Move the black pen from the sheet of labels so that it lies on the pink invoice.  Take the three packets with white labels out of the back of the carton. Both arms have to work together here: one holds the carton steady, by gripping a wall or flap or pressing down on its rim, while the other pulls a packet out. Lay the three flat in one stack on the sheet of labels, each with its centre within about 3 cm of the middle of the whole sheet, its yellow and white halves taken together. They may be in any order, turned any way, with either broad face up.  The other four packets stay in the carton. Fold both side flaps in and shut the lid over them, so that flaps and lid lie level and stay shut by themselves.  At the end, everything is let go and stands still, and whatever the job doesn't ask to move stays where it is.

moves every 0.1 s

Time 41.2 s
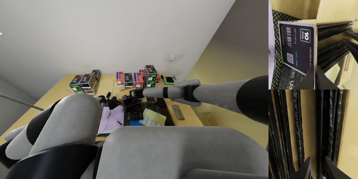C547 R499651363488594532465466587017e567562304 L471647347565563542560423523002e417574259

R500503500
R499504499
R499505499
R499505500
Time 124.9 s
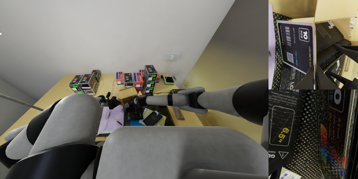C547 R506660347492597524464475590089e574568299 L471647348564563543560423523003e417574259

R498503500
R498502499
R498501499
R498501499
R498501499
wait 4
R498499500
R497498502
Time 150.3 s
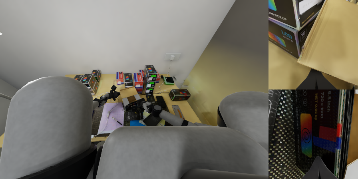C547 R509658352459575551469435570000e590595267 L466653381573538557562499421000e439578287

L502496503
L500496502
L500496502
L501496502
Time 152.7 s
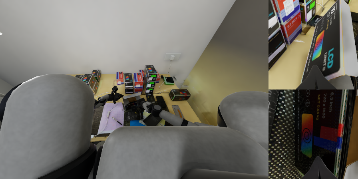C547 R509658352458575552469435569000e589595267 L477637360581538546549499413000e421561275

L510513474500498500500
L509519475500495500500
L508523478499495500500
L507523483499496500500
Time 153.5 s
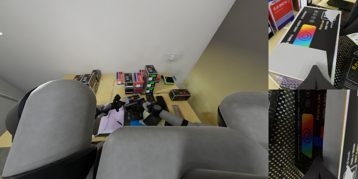C547 R509658352458575551469435569000e590595267 L480649350577538552556499417000e421567271

R506496493 L502506499
R512493487 L502505498
R516488484500500500514 L501505498
R519487484499501499514 L501505498
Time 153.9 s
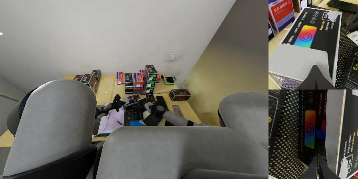C547 R513654348457574552469434569007e595592264 L481649350577537552556500417000e421567271

R519478488499501499523 L501496498
R519472491499500499513 L501487498
R520469492500500499517 L497476501500500500514
R522467495500501499512 L490469507501499500514
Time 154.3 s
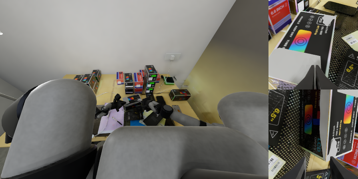C547 R518643343456574551469435569032e604585262 L481645349577538551555498417007e420564270

R516480499500501499507 L487473509502499501533
R510493502 L490482505501499501524
R504500501 L494489502500500500513
R502500501e501494505 L496491501
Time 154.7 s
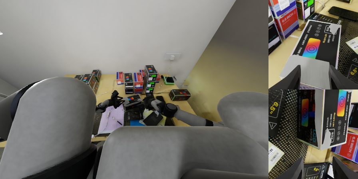C547 R521639343457574551469435569035e607581262 L478638351576538552556500417035e417558270

R502500501e502493506 L496490502
R503499503 L496490502
R503499502 L496491501
L496492501
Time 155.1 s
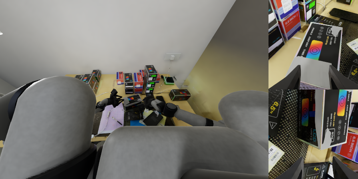C547 R521639343457575551469435569035e607580263 L476635352576538552556500417035e417556269

L498493501
L499496500
L501497499
L501498499
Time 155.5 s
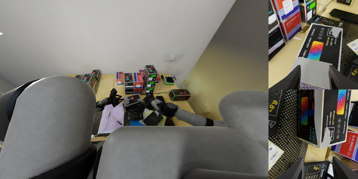C547 R522639344458575551469435569035e607580263 L476634352576538552556500417035e416555269

L500498500
L500498500
hold
hold
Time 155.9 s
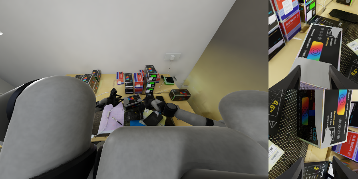C547 R522639344458575551469435569035e608580263 L476634352577538552556500417035e416555269

hold
hold
hold
hold
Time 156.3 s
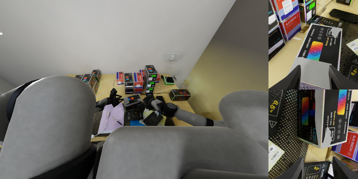C547 R522639344458575551469435569035e608580263 L476634352577538552556500417035e416555269

hold
hold
hold
hold
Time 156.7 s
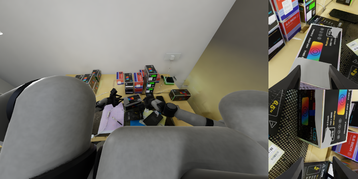C547 R522639344458575551469435569035e608580263 L476634352577538552556500417035e416555269

done
